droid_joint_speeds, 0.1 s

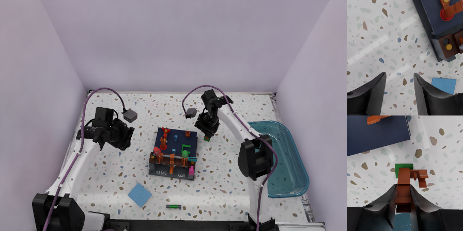R joints 20 127 115 -69 -10 -47, 417 -143 93, 7 22 -97, 92 -38 -2, 18. L joints -7 82 71 -47 14 22, 330 236 178, 48 -31 -82, -54 -84 0, 44. Camera -94 14 996, 56 1 -83, 1 -100 -1

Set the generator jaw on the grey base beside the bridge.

[0.21, -0.22, -0.14, -0.07, 0.00, -0.06, 1.00, 0.00, 0.00, 0.00, 0.00, 0.00, 0.00, 0.47]
